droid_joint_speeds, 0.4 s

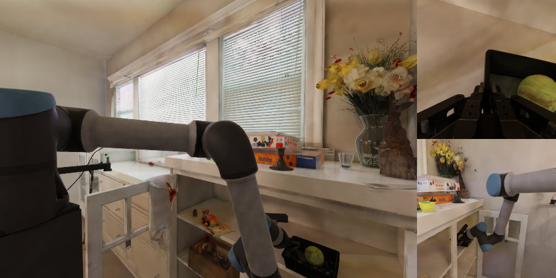R joints -229 5 70 -213 -73 -34, 660 -449 -330, 69 -35 -63, -24 -93 26, 8. Camera -119 -448 148, 90 44 -3, 44 -90 -1

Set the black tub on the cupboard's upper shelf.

[0.04, 0.14, -0.30, 0.16, -0.03, 0.03, 1.00]
